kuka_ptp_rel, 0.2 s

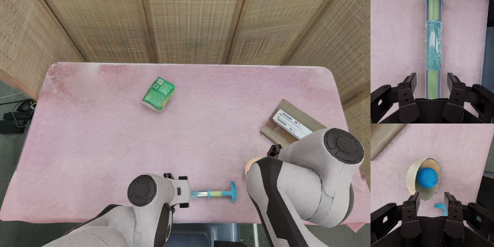R joints -21 -24 16 -161 10 137 21, 353 -291 173, 0 0 -100, -99 -17 0, 40. L joints -26 2 -22 -166 -47 174 38, 266 26 38, 2 -16 -99, -99 -12 0, 50. Camera 240 -21 856, 35 2 -94, 7 -100 0

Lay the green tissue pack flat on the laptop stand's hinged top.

L: PTP_REL {A1 0.58, A2 -7.46, A3 0.84, A4 -1.78, A5 7.85, A6 -5.84, A7 -7.12}
L: GRIP(49.9)
